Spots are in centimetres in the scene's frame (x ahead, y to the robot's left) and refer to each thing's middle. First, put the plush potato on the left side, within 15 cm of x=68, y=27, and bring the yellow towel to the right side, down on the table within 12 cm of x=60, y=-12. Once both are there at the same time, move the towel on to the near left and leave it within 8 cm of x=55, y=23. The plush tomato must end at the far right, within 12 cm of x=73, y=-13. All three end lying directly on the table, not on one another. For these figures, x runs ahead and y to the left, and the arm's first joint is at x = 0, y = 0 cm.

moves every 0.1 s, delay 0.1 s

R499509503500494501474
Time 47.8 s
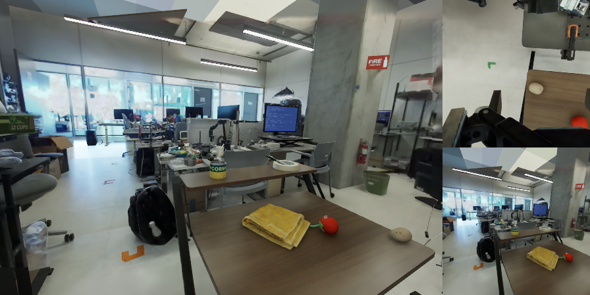C510 R653488349522597493415516450092e650395238

R497518507501487503474
R495534513501482504476
R494547517501479505486
R492562521500478505500
R490572525500478505500
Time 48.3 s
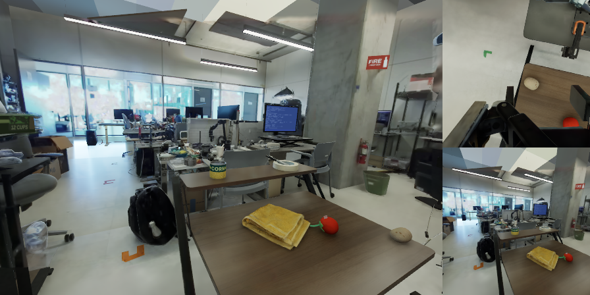C510 R651497353520598498424514436066e650395241

R488578528499478505500
R487580529499478505500
R488580530498478505500
R489580530498478505500
R491576529498478505500
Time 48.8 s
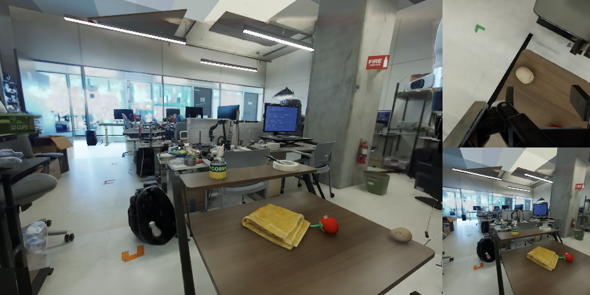C510 R647526361515599502444510418066e645398260

R492572529499479505500
R494565528499479505500
R495560526499478505500
R496553523498478505500
R497548520498478505500
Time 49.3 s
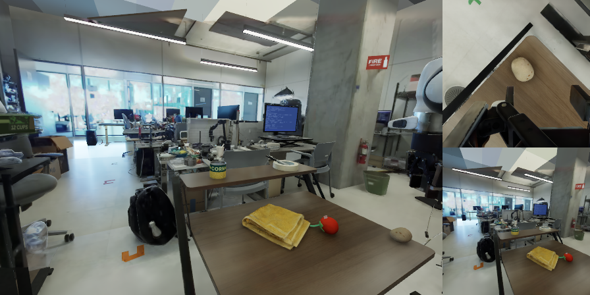C510 R644552367508600503468505405066e639407281

R498541517498478505500
R499536515498478505500
R499528512498478505500
R499523511498478506500
R498514510499485505500
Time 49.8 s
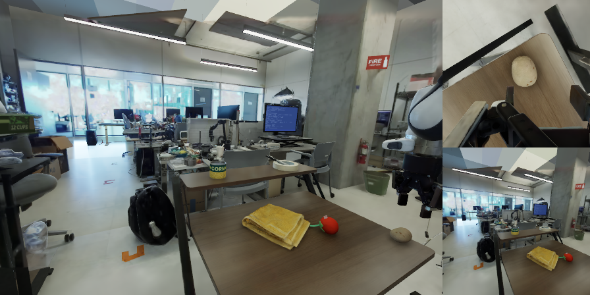C510 R643567370504600500496500400066e641415293

R498507510500491504500
R498502509501496503500
R497499507501498502500
R497499506
R498499505
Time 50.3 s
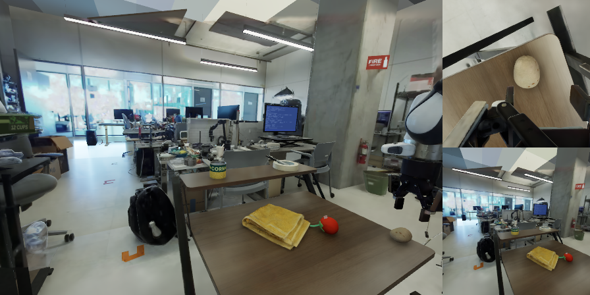C510 R643569371502600499505499400066e643417295

R499500505
R500500503
hold
hold
hold
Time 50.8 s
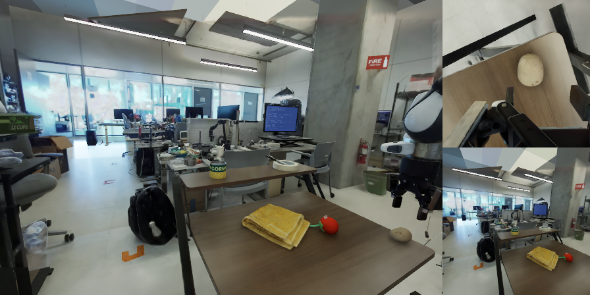C510 R643569372500600500506500400066e644418296

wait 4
R500508501
R500516502
R499530503
R499540504
R499544504
R500543504
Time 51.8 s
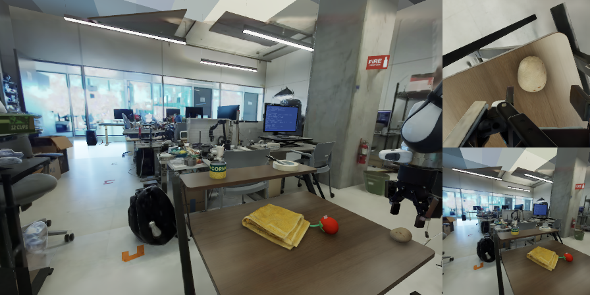C510 R643577372500600500506500400066e643422300

R500537504
R500531504
R500522504
R500515504
R500509504
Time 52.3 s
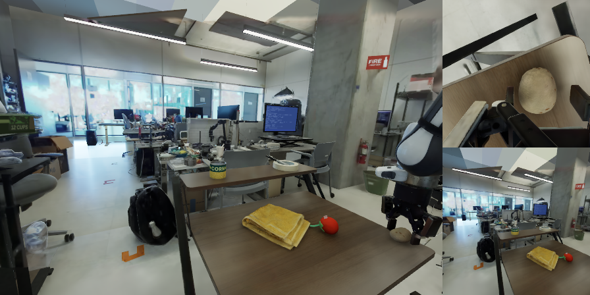C510 R643589372500600499506499400066e643431307

R500505503
R500502502501500501460
R500501501501500501460
R500500501501500500460
R501500500500500500460
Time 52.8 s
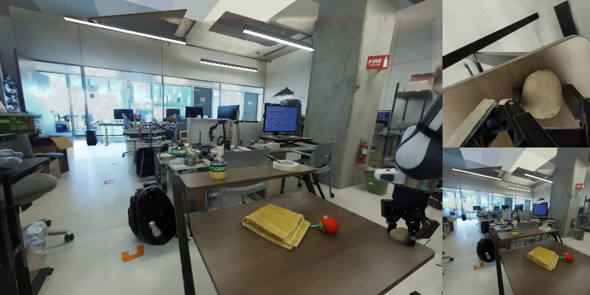C510 R643591373500600500506500400049e644433308

R500500500500500500460
R500500500500500500466
R500500500500500500468
R500500500500500500469
R500500500500500500468
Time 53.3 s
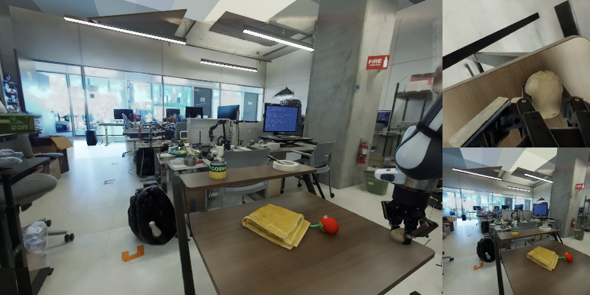C510 R643591373500600500506500400033e644432308

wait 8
R500490500
R500481500
R500461499
R500443498
R486428494
R472420489
R448436484497504499490
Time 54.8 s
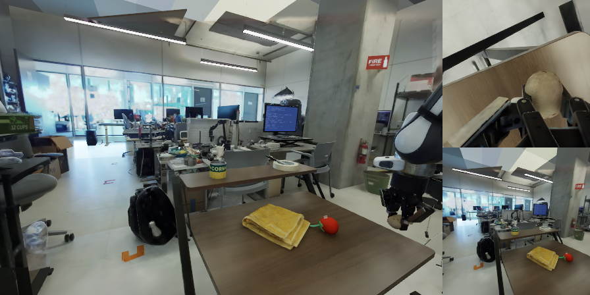C510 R641579377499600502506502400033e643426303

R430456482497509499490
R418477480497512498490
R415491482497514498490
R417496485497515498490
R421497491497515497490
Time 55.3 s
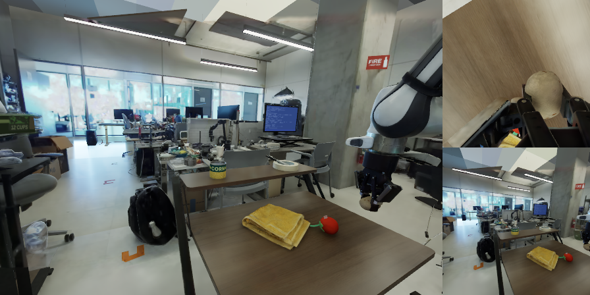C510 R612566375497600502496502400033e633418295

R422498497498515497490
R422499500498516497490
R422501502498516496490
R422502503498516496490
R422503504498516496490
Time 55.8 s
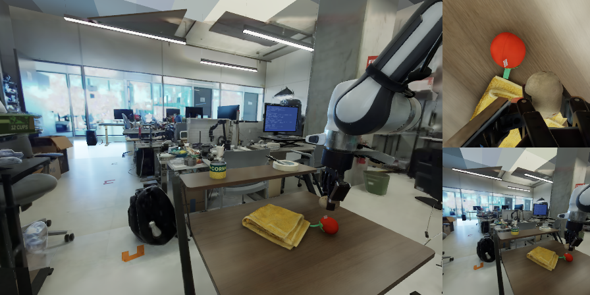C510 R579565372496600501479500402033e620422294

R421503504499516496490
R420503505499516496490
R419503505499516496490
R418503506499515496490
R417504507499515496490
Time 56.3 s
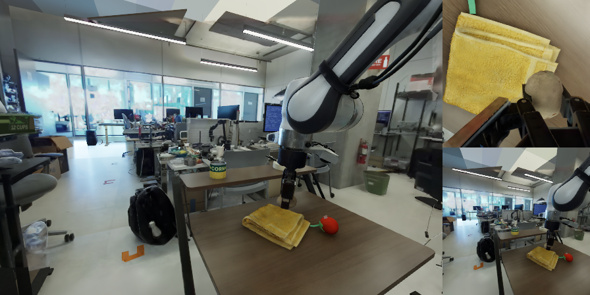C510 R547564372496600500462499408033e606431294

R418505507499516496490
R419505507500516496490
R426515507500516496490
R433525507500516496490
R451540507500516496490
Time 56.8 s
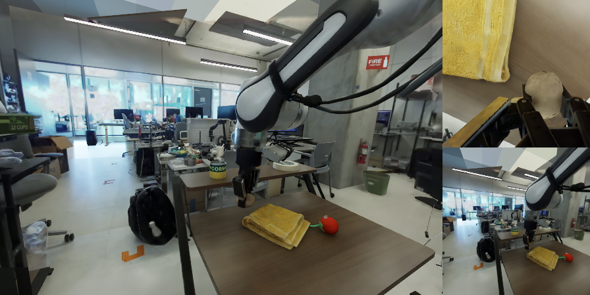C510 R517565372497600499446498416033e593447294

R467550507500516497490
R481552506501511497490
R489549504501507497490
R491538502501504498490
R491529501501503498490
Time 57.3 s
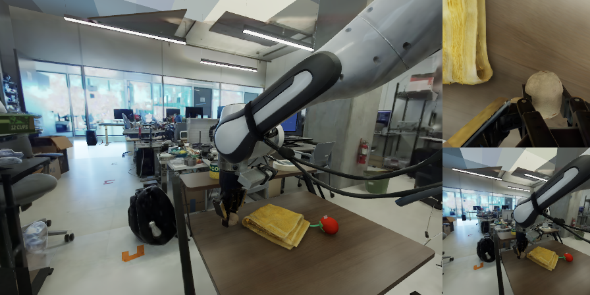C510 R509583373499600499436498423033e587468296

R492520500
R493514500
R494507499501502498534
R495502499500502498534
R496500497500502498534
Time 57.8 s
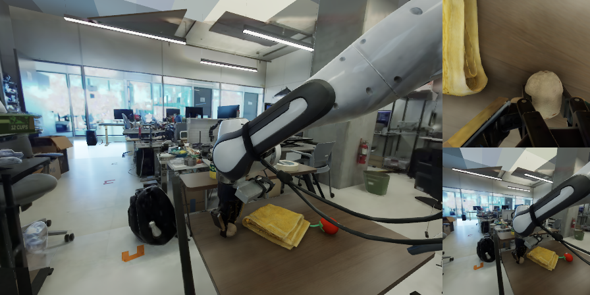C510 R508591374498600500435499424033e587477296

R497500496500502497532
R498500496500502497523
R498499496500501497514
R497499496500501498506
R497499497
